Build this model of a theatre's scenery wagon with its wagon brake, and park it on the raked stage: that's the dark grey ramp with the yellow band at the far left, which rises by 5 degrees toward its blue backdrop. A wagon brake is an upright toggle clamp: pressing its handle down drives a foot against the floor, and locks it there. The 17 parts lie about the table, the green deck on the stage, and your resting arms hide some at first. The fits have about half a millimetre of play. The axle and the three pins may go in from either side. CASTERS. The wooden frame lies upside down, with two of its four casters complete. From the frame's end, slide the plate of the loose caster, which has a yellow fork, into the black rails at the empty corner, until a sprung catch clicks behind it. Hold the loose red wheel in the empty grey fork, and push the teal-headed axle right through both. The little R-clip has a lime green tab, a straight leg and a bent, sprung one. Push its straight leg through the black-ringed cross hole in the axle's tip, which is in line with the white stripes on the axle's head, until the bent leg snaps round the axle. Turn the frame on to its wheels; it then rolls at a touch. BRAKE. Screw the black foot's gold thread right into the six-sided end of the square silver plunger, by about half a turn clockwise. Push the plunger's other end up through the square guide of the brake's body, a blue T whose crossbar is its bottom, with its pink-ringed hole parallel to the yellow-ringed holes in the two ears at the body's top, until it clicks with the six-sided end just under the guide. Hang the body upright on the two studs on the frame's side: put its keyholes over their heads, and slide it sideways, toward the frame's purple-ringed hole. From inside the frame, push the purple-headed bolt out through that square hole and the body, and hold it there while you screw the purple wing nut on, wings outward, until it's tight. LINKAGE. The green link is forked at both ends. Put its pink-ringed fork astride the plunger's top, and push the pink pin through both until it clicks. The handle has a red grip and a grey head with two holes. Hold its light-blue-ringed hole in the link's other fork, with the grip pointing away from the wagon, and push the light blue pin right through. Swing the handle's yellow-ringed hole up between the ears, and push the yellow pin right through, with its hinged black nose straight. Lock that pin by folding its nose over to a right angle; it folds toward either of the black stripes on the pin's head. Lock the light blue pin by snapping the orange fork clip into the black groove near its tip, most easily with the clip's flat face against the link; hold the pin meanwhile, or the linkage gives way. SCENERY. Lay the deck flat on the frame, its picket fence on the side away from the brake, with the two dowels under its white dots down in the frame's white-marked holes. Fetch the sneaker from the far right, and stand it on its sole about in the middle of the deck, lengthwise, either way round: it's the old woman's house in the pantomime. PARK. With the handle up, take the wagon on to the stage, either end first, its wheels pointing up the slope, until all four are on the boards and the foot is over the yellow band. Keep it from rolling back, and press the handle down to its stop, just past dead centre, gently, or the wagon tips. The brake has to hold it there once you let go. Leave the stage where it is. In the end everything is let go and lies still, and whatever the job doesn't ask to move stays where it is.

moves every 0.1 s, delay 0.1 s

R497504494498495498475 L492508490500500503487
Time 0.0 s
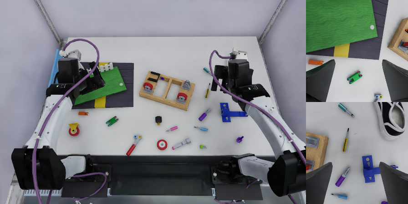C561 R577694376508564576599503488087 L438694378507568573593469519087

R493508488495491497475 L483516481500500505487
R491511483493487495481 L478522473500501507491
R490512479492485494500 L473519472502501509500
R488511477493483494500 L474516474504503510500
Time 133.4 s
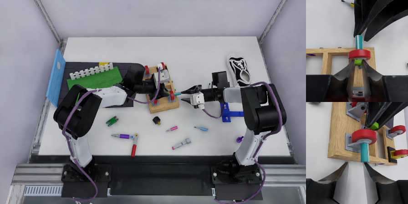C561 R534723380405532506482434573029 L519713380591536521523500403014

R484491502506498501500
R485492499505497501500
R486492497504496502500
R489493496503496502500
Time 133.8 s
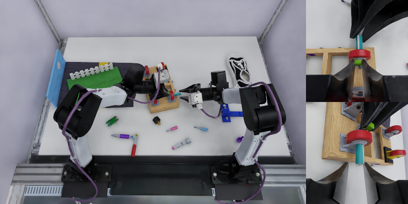C561 R532722381405532506482432571029 L519713380591536521523500403014

R494494499503498501500
R495494499502499501500
R496494499
R496495499
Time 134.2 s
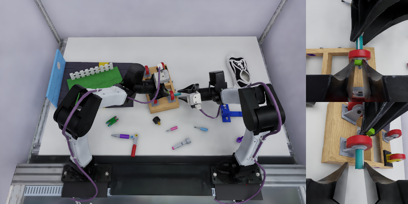C561 R531722381405531506482431570029 L519713380591536521523500403014

R497496498
R498496498
R499497499
R500496500
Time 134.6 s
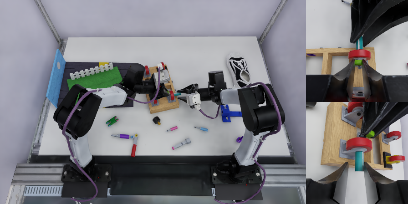C561 R530722381405531506482431570029 L519713380591536521523500403014

R500496500
R500496500
R500498500
hold
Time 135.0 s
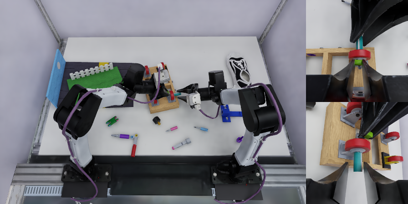C561 R530721381405531506482430569029 L519713380591536521523500403014

hold
hold
hold
R500501500500500500478
R500501500500500500478
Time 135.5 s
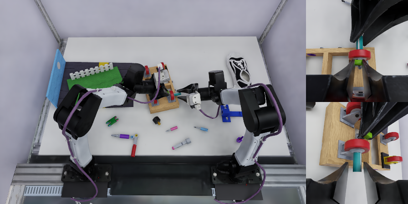C561 R530721381405530506482430569022 L519713380591536521523500403014

R500501500500500500485
R500502499499500500492
R500502499499500500492
R500502499499500500492
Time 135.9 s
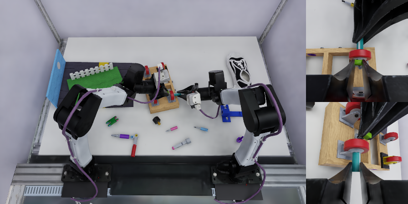C561 R530720381405530506482429568014 L519713380591536521523500403014

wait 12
R500501499503499501490
R500502499506499502490
R500502499509500502490 L499500499499500501490
R500501499511500503490 L499501499
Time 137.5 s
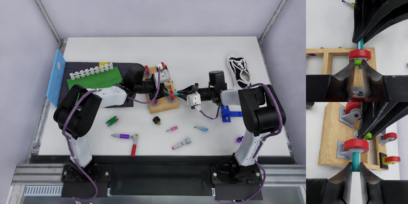C561 R530720381405529507483427566014 L519713380591536521523500403014

R500501499511500503490 L499501499499499502490
R500502500511500503490
R500502500507499502490
R500501500504499501490 L498500502499498502490
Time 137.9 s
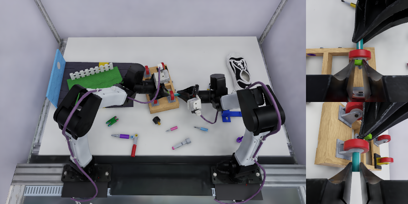C561 R530720381404525511485418556014 L519713380591536521523500403014

L498502501499498503490
L498504500499498503490
L497505500499498503490
L496507499498498503490
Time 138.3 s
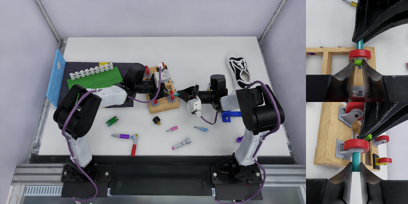C561 R530720381404525511485418555014 L519713380590538521524499403014

L496508499498498503490
L496510497497499503490
L496512497497499504490
L495514496496499504490
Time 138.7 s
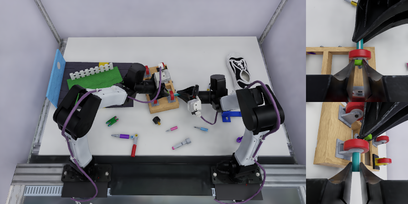C561 R530720381404525511485418555014 L519713380590538522524499403014

L495515495496499504490
L494517495496499504490
L494519494495499505490
L493520494495499505490
L493521493494499506490
L492523493494499506490
L492524493494499507490
L492524492494499507490
L492525492493499507490
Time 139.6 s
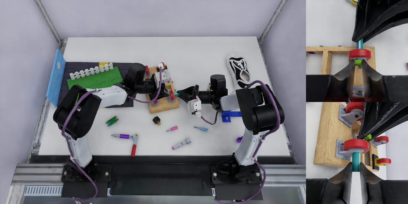C561 R530720381404524510485417554014 L519713380589539522524499403014

L492525492493499507490
L492525492493499507490
L491525493493499507490
R501501502 L491525493494499507490
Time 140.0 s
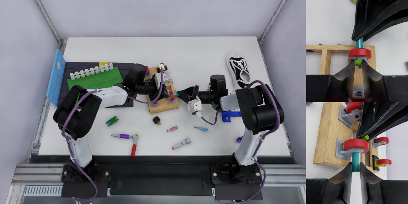C561 R530720380403524509485418554014 L519715379588541522525498403014

R501501502 L491525493494499507490
R501501502 L491526493493499507490
R501501502 L491526493493499507490
R502501502 L490527493493499508490
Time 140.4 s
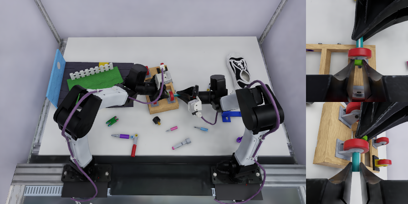C561 R530720380403524509485418555014 L519715379588542522525498403014

R502501502 L490528492492499508490
R502501502 L490529492492499508490
R501501502 L489529492492499508490
R501501502 L489530491492499508490
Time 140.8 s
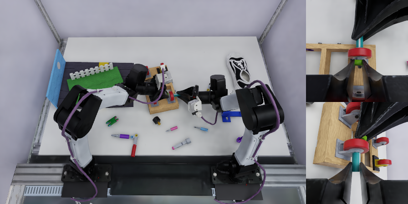C561 R530720380403524509485418555014 L519716379587543522525499403014

R501501502 L488531491491499508490
R501500502 L488532491491499508490
R501501502 L487532490491499508490
L487533490490499508490
L486534489490499508490
L486535489490499509490
L486536489490499509490
L485537488489499509490
L485537488489499509490
L485538488489499509490
L484539488489499509490
L484540487489498509490
L484541487488498510490
L483542486488498510490
L482543485488498510490
L482544485488499510490
L482545484487499510490
L482545484487499510490
L482545485487498510490
L482544485488498510490
L482544485488498510490
L482545485487498510490
L482544485487499510490
L483543485487499510490
L483543485487499510490
L485537487489499509490
L487531489491499507490
L490525491492499506490
R500501500 L492519493494499505490
L494513495496499503490
L497507497497500502490
R501502500 L498504498498500501490
R501502500 L498502498
R501502500 L498502499
R501502500 L498502499
R501502499 L498502499498500501516
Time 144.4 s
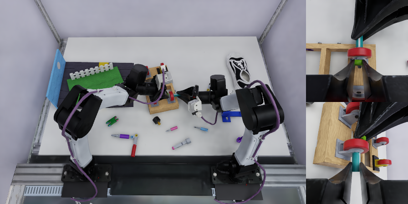C561 R530720380403524509485418555014 L519716379587544522525499403014

R501502499 L498502499498500501516
R501502499 L498502499499500501515
R501502499 L501497501
R500502499 L503494503503500498500
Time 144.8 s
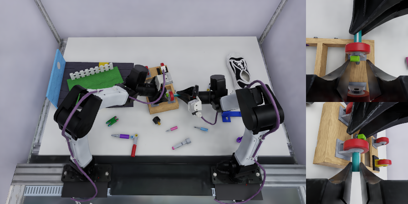C561 R530720380403524509485418555014 L518718378586547521526496404029

R500502499 L503494503503500498500
R500502499 L503494503503500498500
R501502500 L503494503503501497500
R501502500 L503494502502501497500
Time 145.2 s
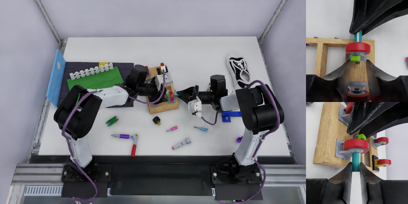C561 R530720380403524509485417554014 L518718378585547521526496404029

L497488501502501498500
L491483498
L488480496
L490481494
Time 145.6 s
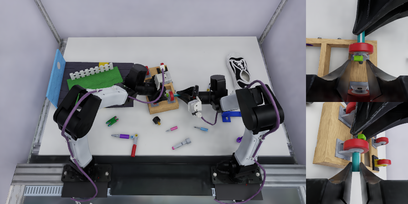C561 R530720380403524509485417554014 L516716379586546523527498404029

L491484491
L492491488498503500500
L491493488497503501500
L491492488497503500500
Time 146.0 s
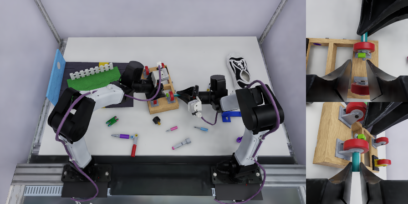C561 R530720380403524509485417554014 L514711380586544525528500404029

L491492488497503500500
L491493488497503500500
L491494487497503501500
L493496487497503501500
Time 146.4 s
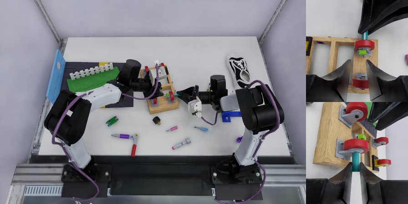C561 R530720380403524509485417554014 L512708380586544526529500404029

L495498488497504500500
L497500488497503500500
L498502489497503500500
L498502489497503500500
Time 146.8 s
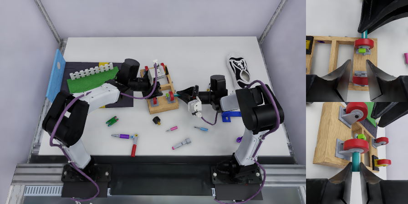C561 R530720380403524509485417554014 L511707379586544525528500404029

L498502489497503500500
L498501490498503500500
L499500493
L500499497
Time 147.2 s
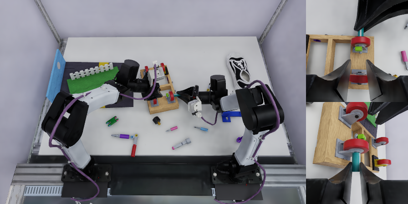C561 R530720380403524509485417554014 L511708377587545523526498404029

hold
hold
hold
hold
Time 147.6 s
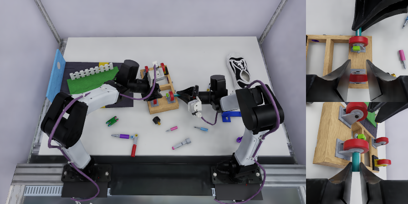C561 R530720380403524509485417554014 L511708376587545522525498403029

R500500500500499500490 L489492495500498500507
R499499500 L478484489501497499507
R499498500 L468477483501496498505
R498498500501499500490 L473478486501497498500
R499497500 L475480485501497498500
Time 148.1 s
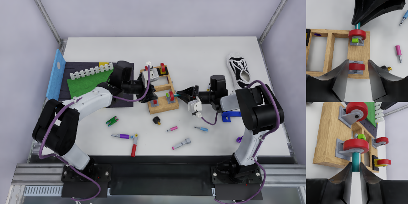C561 R530720380403524509485417554014 L503701373587542526529500404035

R498496500502498501490 L474486483499497499500
R499496500 L467488478497496500500
R498495500 L474489483498497500500
R498494500502498501490 L474486483499497499500
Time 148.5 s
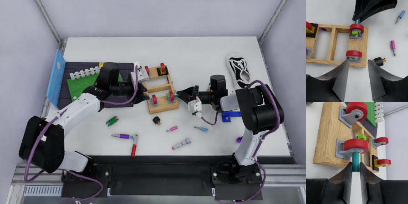C561 R530720380403524509485417554014 L494694368586540531533501406035

R497494500503498501490 L473489481498498500500
R498493500503498502490 L467489478496497500500
R498493500503498502490 L474490482497498500500
R497493500503497502519 L475490481497498500500
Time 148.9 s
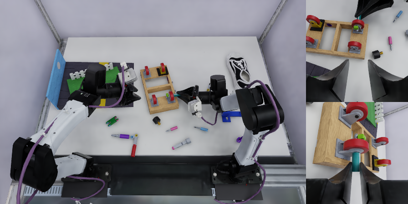C561 R530720380403524509485417554014 L485686363586537536538503407035

R497493499503497502519 L475492479496499500500
R497493499503497502517 L469489478495497499500
R496488499505496503500 L475491481496498499500
R496488499505496503500 L476488480496499499500
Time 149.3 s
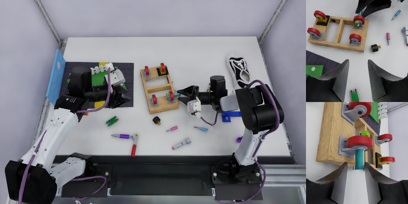C561 R530722380404526511484419556032 L476682358584536540542503409035

R497490499504496503500 L476486480496500499500
R497492499503497503500 L470480479497499498500
R498492499502497503500 L478479483
R499494499501498502500 L490486486
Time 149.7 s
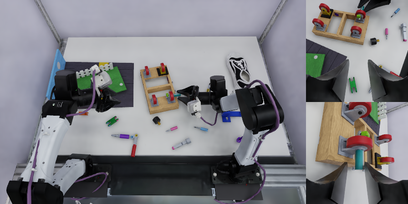C561 R530722380404526511484418555032 L468678354583535544546502411035

R501496499500499501500 L501495490497504499500
R512489497 L503500495496503499500
R523482496 L503498498498502499500
R524468499498500498500 L503497500
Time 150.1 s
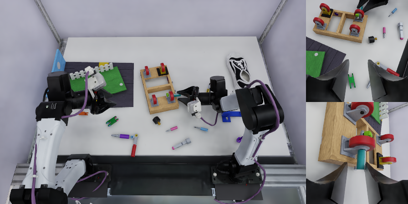C561 R532723380404527510483419556032 L466676351583535543545501411035

R518458502494501495500 L503497500
R498449508491502491500 L502497501
R487448511488504487500 L501497501
R480459510483506484500 L501498501
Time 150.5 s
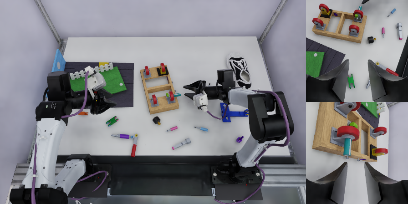C561 R536710383407535513479423560032 L466676351584535542544500410035

R478468508479508482500
R481477509477511481500
R484484510477512480500
R484497511476513480500
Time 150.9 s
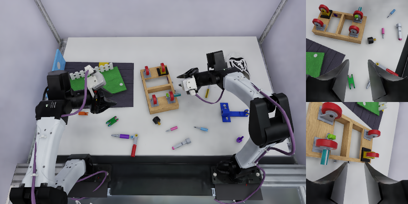C561 R529700387414549511472435570032 L466676351584534542544500410035

R485505510475513479500
R485511509476513479500
R485512509478512479500
R485517509479512480500
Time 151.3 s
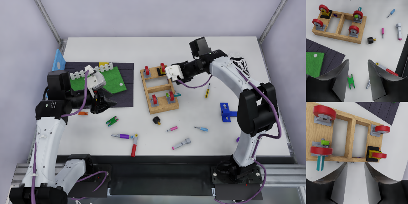C561 R522702391427568506468457584032 L466676351584534541544500410035

R485522509480512480500
R486526507481512481500
R488526505483511483500
R491522503486509486500
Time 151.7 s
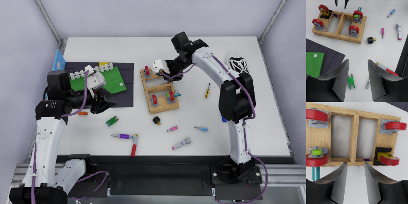C561 R515712396444583497470483594032 L466676351584534541544500410035

R495510501491507491500
R496505501494506493500
R495501501495505495500
R491500504497504496500
